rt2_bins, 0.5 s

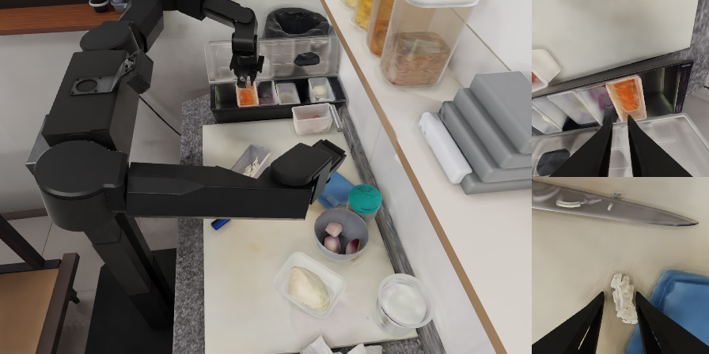R 456 35 28, -22 20 -96, 67 74 0, 40. L 330 415 180, 4 17 -98, -96 27 0, 19. Camera 266 -625 922, 7 64 -77, 99 -12 0

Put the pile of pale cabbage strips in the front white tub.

0 128 128 128 129 128 128 209 128 128 128 128 128 128 205
